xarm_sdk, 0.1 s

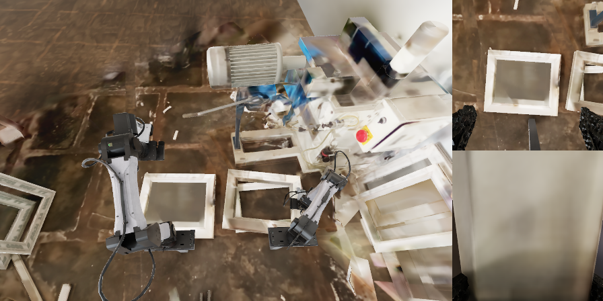R 235 -448 46, 22 -1 -97, -13 -99 -2, 69. L 273 311 703, 44 0 -90, 0 -100 0, 94. Camera -119 48 1375, 51 -3 -86, -3 -100 2
right.set_servo_cartesian([234.6, -448.2, 46.3, -179.1, -13.0, -7.5])
right.set_gripper_position(628)
left.set_servo_cartesian([272.6, 311.4, 702.8, -180.0, -26.2, 0.2])
left.set_gripper_position(850)

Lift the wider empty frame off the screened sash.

right.set_servo_cartesian([236.6, -448.0, 47.3, -179.6, -13.3, -5.3])
right.set_gripper_position(252)
